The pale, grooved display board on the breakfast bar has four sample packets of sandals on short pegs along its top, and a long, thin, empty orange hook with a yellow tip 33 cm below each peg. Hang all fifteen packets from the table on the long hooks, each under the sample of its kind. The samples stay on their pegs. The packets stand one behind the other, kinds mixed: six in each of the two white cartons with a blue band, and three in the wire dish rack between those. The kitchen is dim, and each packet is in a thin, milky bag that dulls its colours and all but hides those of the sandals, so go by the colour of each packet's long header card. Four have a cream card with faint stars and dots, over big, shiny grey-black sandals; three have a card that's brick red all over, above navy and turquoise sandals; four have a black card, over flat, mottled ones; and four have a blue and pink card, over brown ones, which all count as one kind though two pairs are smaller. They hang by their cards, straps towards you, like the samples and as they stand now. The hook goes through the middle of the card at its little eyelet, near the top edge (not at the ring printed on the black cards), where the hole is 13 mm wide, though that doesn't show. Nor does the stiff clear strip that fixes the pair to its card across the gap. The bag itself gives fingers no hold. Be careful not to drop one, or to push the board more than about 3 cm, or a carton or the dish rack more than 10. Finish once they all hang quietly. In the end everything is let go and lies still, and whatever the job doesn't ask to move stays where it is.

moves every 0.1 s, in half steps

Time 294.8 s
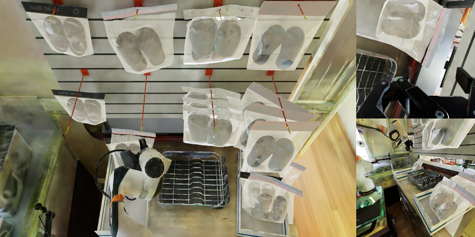C554 R464774405477576562471434570070e479723247

R500494512496502505500
R499498506
hold
R497502495
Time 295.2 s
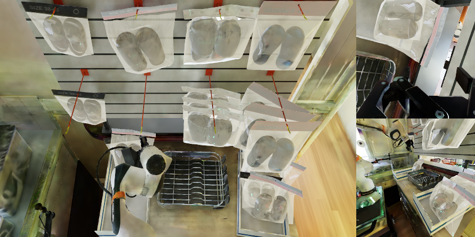C554 R464774407476576561473434570070e481723249

R497502492
R500502493
R501500494
R502500496
